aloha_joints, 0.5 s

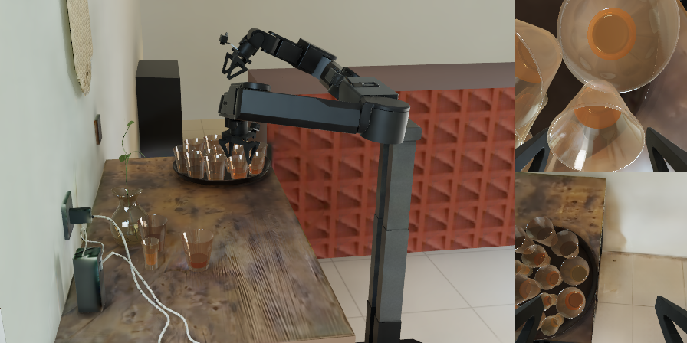R joints -126 85 99 -107 -94 -15 76, 401 -441 309, 64 9 -77, 14 -99 0, 98. L joints 97 8 -105 70 84 -53 -67, 381 -139 80, 0 -1 -100, -74 67 0, 81. Camera 506 1788 737, -9 -94 -34, -100 10 0
[1.688, 0.148, -1.838, 1.227, 1.458, -0.933, -1.173, 0.81, -2.199, 1.485, 1.729, -1.873, -1.644, -0.270, 1.323, 0.98]

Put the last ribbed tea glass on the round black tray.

[1.804, 0.134, -1.821, 1.234, 1.616, -0.968, -1.239, 0.82, -2.199, 1.485, 1.729, -1.873, -1.644, -0.270, 1.323, 1.00]
